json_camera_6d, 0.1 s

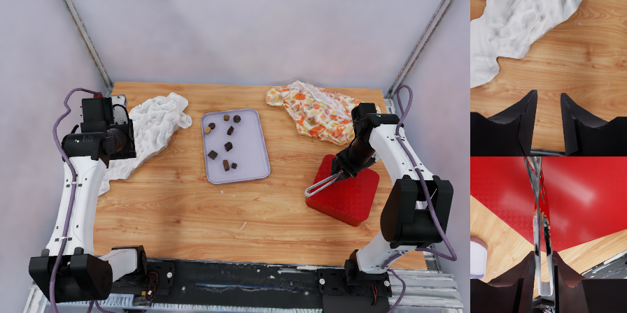R 309 58 953, 0 47 88, 49 77 -41, 17. L -296 -20 874, -4 -15 99, 100 -7 3, 23. Camera 976, -1 -52 -86
{"right": {"position": [0.309, 0.058, 0.953], "rotation": [0.872, -0.430, 0.231, 0.489, 0.770, -0.410], "gripper": 0.017}, "left": {"position": [-0.296, -0.020, 0.874], "rotation": [-0.068, -0.986, -0.153, 0.997, -0.074, 0.032], "gripper": 0.023}}

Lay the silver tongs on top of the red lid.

{"right": {"position": [0.347, 0.051, 0.954], "rotation": [0.917, -0.348, 0.194, 0.398, 0.798, -0.452], "gripper": 0.000}, "left": {"position": [-0.296, -0.020, 0.874], "rotation": [-0.068, -0.986, -0.155, 0.997, -0.074, 0.033], "gripper": 0.022}}
